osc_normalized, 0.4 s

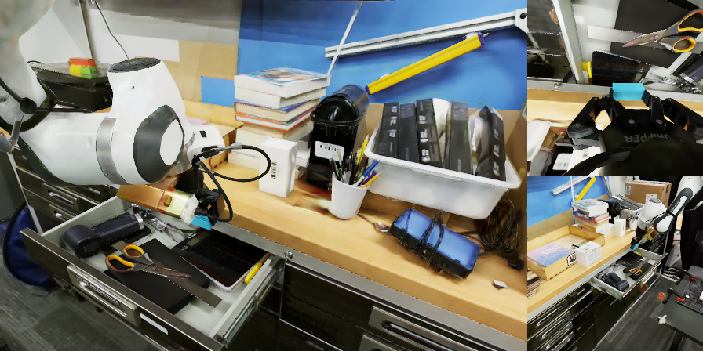R 564 0 341, 33 3 -94, -12 99 -1, 64. Camera 175 -380 730, 76 45 -47, 52 -85 4

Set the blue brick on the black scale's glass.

[-0.025, -0.148, -0.255, 0.006, -0.005, -0.052, 0.48]
